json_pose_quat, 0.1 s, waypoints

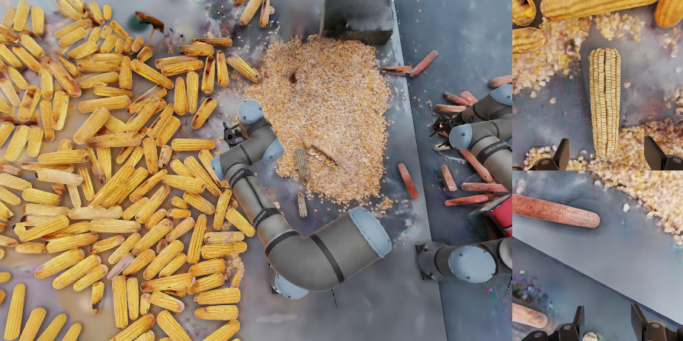R 476 -354 119, -11 17 -98, 91 41 -3, 50. L 513 401 132, 0 0 -100, 96 28 0, 76. Camera 124 416 1240, 25 -2 -97, -8 -100 0
{"right": {"position": [0.476, -0.354, 0.119], "rotation": [0.092, -0.541, -0.835, -0.041], "gripper": 0.050}, "left": {"position": [0.513, 0.401, 0.132], "rotation": [0.001, 0.599, 0.801, -0.002], "gripper": 0.076}}

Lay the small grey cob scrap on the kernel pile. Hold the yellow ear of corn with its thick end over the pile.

{"right": {"position": [0.446, -0.241, 0.119], "rotation": [0.125, -0.438, -0.888, -0.054]}, "left": {"position": [0.514, 0.402, 0.131], "rotation": [0.001, 0.599, 0.801, -0.001]}}
